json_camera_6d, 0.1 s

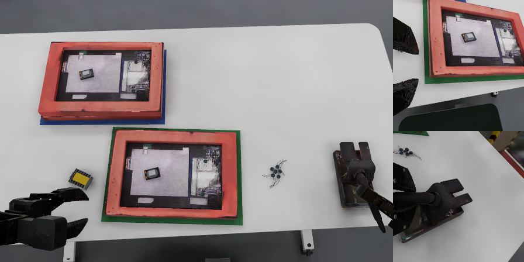R 384 138 812, -28 -34 90, 80 43 42, 19. L -247 173 778, 43 6 90, -3 100 -5, 40. Camera 859, 2 -39 -92
{"right": {"position": [0.384, 0.138, 0.812], "rotation": [0.530, -0.834, -0.152, 0.799, 0.432, 0.417], "gripper": 0.019}, "left": {"position": [-0.247, 0.173, 0.778], "rotation": [0.902, 0.008, -0.431, -0.034, 0.998, -0.052], "gripper": 0.040}}

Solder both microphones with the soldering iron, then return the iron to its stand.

{"right": {"position": [0.384, 0.138, 0.813], "rotation": [0.531, -0.834, -0.151, 0.799, 0.433, 0.417], "gripper": 0.000}, "left": {"position": [-0.247, 0.173, 0.778], "rotation": [0.903, 0.007, -0.429, -0.033, 0.998, -0.053], "gripper": 0.041}}
